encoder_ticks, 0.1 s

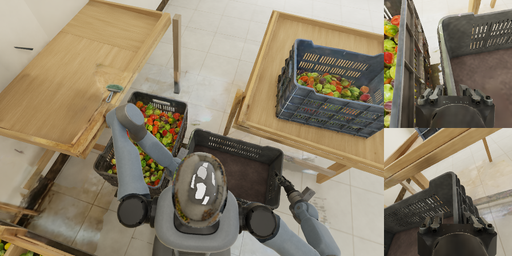R joints -131 36 60 105 90 -2 -13, 324 -478 769, 82 16 -55, -18 -84 -51, 43. L joints 136 73 -59 -124 -130 -25 -48, 394 73 751, 53 -13 -84, -37 -92 -9, 36. Camera -115 17 1999, 50 2 -87, 6 -100 1
563,2459,2735,3241,3075,2020,1895,43,3601,2878,1371,641,564,1769,1499,36

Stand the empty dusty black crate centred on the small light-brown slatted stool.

561,2460,2730,3238,3072,2023,1900,51,3602,2878,1373,641,559,1769,1496,42
